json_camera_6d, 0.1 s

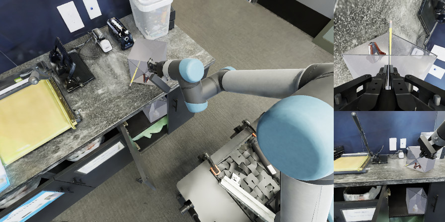R -69 -187 805, -54 -20 82, -66 -51 -55, 3. Camera 1147, 0 -45 -89
{"arm": {"position": [-0.069, -0.187, 0.805], "rotation": [-0.523, 0.840, -0.141, -0.663, -0.505, -0.552], "gripper": 0.003}}

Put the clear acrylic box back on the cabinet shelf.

{"arm": {"position": [-0.068, -0.197, 0.787], "rotation": [-0.554, 0.811, -0.189, -0.629, -0.557, -0.543], "gripper": 0.000}}
